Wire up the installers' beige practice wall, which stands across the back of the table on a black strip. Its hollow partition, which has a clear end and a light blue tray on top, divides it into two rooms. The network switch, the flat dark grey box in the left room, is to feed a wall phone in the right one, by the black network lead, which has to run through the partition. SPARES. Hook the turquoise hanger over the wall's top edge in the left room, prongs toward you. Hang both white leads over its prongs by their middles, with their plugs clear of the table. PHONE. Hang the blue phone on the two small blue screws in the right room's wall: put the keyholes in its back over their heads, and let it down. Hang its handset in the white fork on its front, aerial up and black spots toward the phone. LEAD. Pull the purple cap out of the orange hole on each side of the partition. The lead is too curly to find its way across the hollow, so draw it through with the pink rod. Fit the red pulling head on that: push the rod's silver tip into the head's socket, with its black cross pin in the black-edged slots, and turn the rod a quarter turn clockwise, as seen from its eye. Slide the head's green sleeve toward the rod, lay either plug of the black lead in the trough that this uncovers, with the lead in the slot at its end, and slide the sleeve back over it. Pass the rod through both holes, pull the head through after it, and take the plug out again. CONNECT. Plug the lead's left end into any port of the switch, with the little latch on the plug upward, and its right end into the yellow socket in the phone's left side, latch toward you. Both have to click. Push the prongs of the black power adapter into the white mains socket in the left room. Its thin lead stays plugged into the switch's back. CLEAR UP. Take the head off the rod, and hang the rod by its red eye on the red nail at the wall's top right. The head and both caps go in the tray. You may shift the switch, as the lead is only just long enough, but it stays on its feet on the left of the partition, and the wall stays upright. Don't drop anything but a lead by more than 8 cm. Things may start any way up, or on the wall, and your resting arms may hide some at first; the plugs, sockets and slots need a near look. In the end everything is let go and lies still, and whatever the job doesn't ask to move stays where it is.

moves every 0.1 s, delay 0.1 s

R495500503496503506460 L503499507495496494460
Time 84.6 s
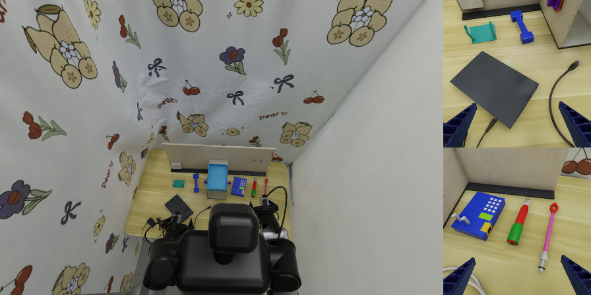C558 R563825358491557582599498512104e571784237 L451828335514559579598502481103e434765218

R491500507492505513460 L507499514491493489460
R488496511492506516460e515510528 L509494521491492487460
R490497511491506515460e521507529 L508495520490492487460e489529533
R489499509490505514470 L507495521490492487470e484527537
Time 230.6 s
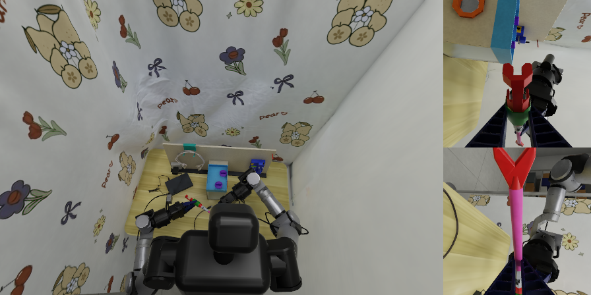C558 R491800331424531443475405481008e581774312 L473802349587503549497401512026e420785255

R500499501490502507493e496500502 L500500500510498492490
R500499501490502507493e496499503 L500500500511499492490
R500500501490501506493 L500500501511499492490
R499499501494501504493 L500500501505499495490e501502508
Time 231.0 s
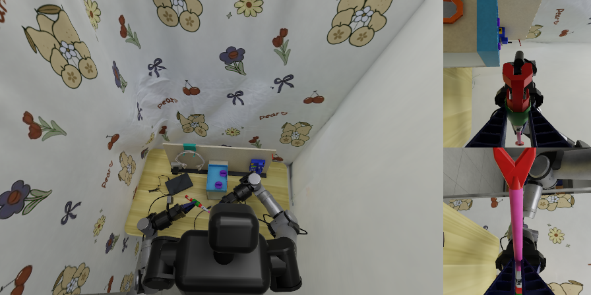C558 R491800331420515441484401495008e578775312 L473802349585485550485401495026e426788258

Le496499501
hold
hold
hold
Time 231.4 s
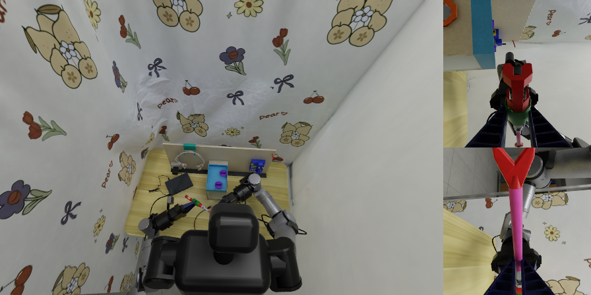C558 R491800332420512442486401499008e577775313 L473802349584481550482402493026e427789260

L501500499500501500515
L500501499500501500515
R500500500 L500501499500500500513
L498501502
L486503493e489495497
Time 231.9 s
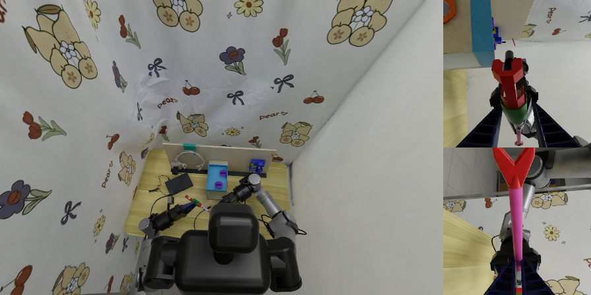C558 R491800332419512442487401499008e577775313 L474802349585481549482402493039e426789260

Re505495504 L474506485e484492496
Re506494505 L479509487
R502502500 L491504495
L496501498
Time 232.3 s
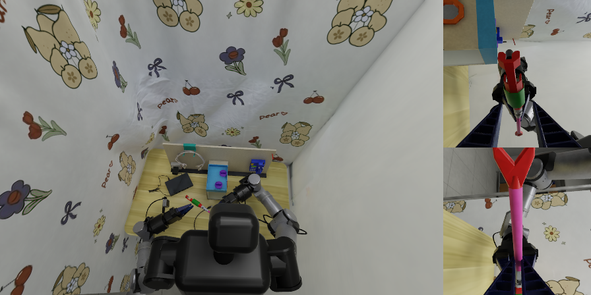C558 R491800331420511442487401499008e578774313 L467803345585481549482402493039e423787258

R505502501506498500493 L498503500496498502500
R509504503513496499493 L500506502492496503500
R511504505517496499493 L502507502488494505500
R512504505518495499493 L504509502484493506500
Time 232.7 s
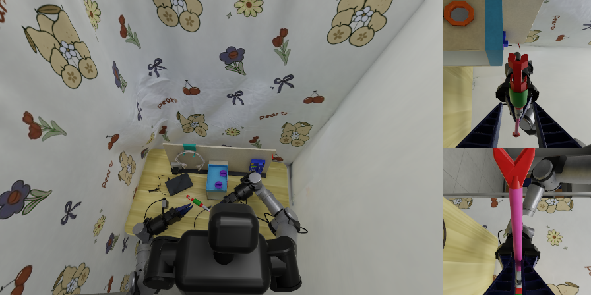C558 R494801332422519441486402487008e580773314 L466805346583488554485401500039e422786254

R513505505518495499493 L505508501484493507495
R513505506518494499493 L505507501484493507495
R514505507518494499493e514485507 L504508501484493506500
R515505507518493498493e515483508 L504509501484493506500
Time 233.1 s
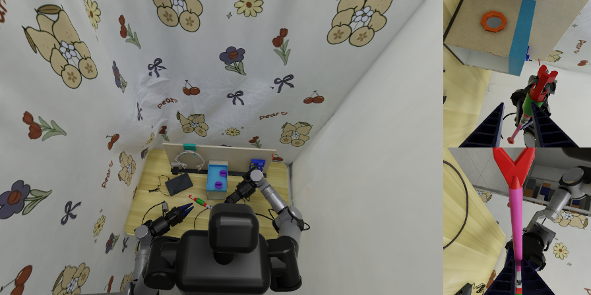C558 R499804334427536442486409461008e584769316 L468809347576510564493403524035e420781244

R516506507517492497493 L504511501484493505500
R515507508517492497493 L505512501484494504500
R516507510517492497493 L504515502483495503500
R517507510517491497493 L503516503483495502500
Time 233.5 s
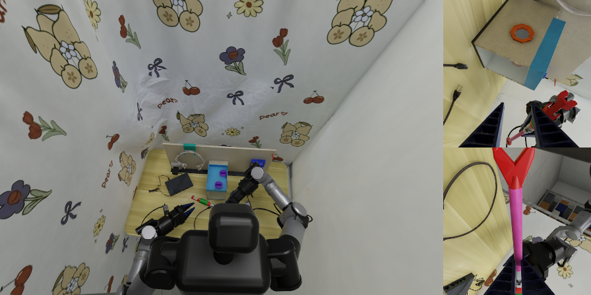C558 R506807338435553446488423438008e588764319 L469815348568532566496412547035e413775241

R517508511517491496493 L503518504483496501500
R517509511516491496493 L503520504483496500500
R519514513516490497493 L502521504483496499500
R521519516515489496493 L503522504482496498500
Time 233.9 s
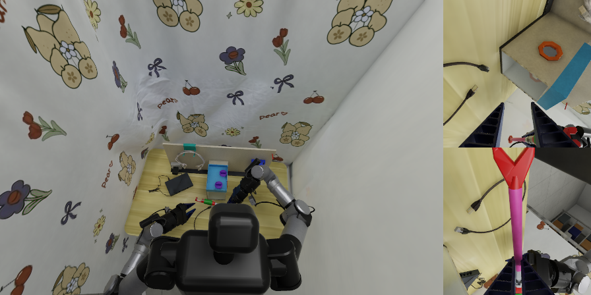C558 R513811343445569453494441420008e590760320 L469823350563549560492427568035e405771248

R522522517513490496493 L503521504483496499500
R521523518512490497493 L503518505486496500500
R516519513508493498493 L503512504490497501500
R514519514508492497493 L505511504489495501500
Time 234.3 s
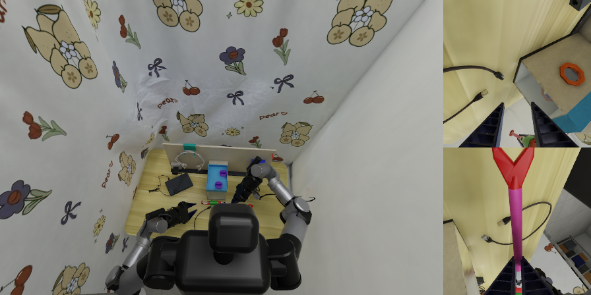C558 R522820350455580460503457410008e589758322 L470831351560562551487445582035e404774255

R517522518511489497493e493491509 L508512504486493501500
R512516513508492498493e496492507 L508507503491496501500
R513516513508492498493 L509505504491495502500
R516521518511488497493 L511509503487492504500
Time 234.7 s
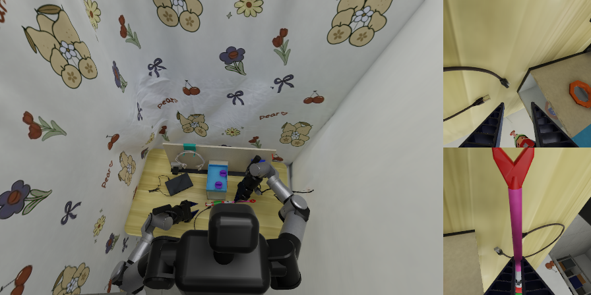C558 R527827356463586466514469406008e587756325 L472836352554571544481459589035e408778261

R518523521512487497493 L517506505486491504500
R517523521512487497493 L517505504486490505500
R516521520511488497493 L517504504487491505500
R513518516510489498493 L516503503489493504500
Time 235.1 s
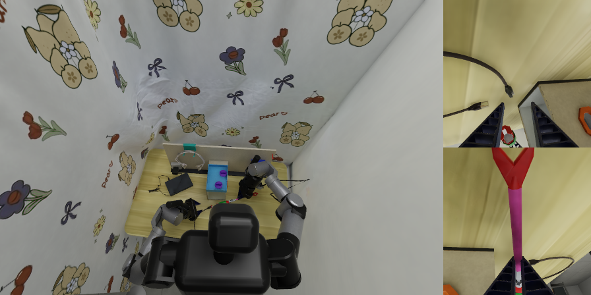C558 R534836364472593475531484406008e583756326 L477840353543584535470477593035e415784269

R512514514508492498493 L512503504492494504500
R508508507504496499493 L507501502496497502500
R503503503 L508502502493496502500
R501500501 L509505502490493504500
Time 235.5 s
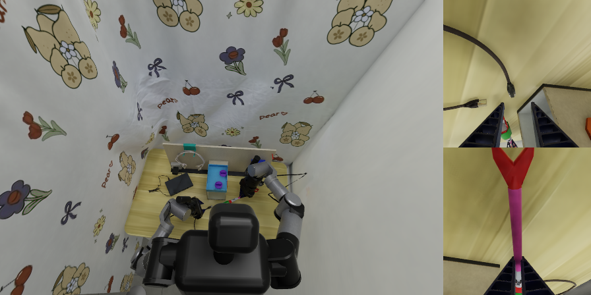C558 R537841368476595480540491409008e582756327 L481841353536589528464486592035e421788277

L513503504492494504500
L508502501495497502500
R502500501 L506501501496498501500
L505502501495497502500
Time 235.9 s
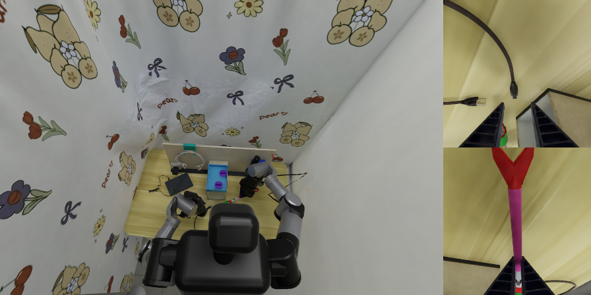C558 R537841368476595481540491409008e582756327 L484842354530593521458493590035e427789284

L506502502495497502500
L506502501495497502500e503497516
L506502501495497502500e501496516
L504503501496497503500
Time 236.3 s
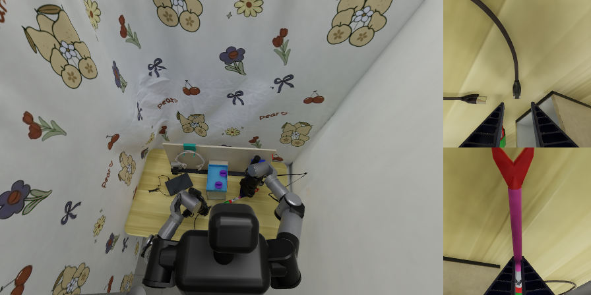C558 R537841368476595481540491409008e582756327 L486843354526595515453499588035e430789289

L503502501497498502500
L503500500
Le495497503
Le495498502
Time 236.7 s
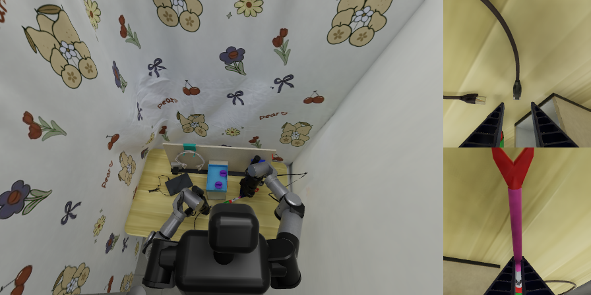C558 R537841368476595481540491409008e582756327 L487843354524596513451500587035e431788292

hold
hold
hold
hold
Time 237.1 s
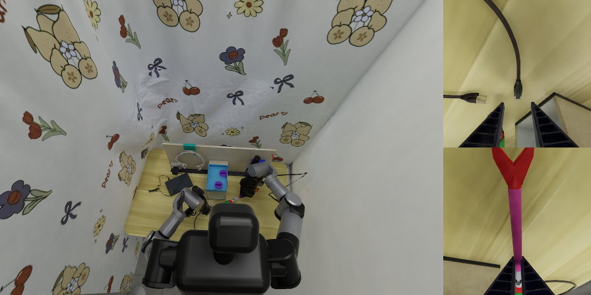C558 R537841368476595481540491409008e582756327 L487843354524596513452500587035e430788293

hold
L501507502500502499500
L502513502500503499500
L501514501500503500500
L502511501500503500500
L501508501
